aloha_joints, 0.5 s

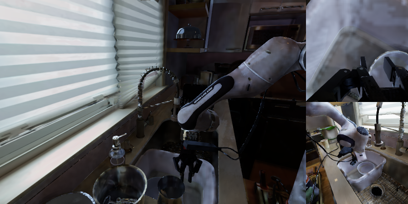R joints -18 1 5 -145 34 128 14, 399 -1 -26, -11 48 -87, 82 55 19, 34. Camera 311 525 529, 42 -84 -34, -89 -45 1
[-0.310, 0.011, 0.085, -2.534, 0.593, 2.230, 0.247, 0.39]

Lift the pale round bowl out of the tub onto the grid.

[-0.234, 0.118, 0.114, -2.568, 0.306, 2.684, 0.351, 0.38]
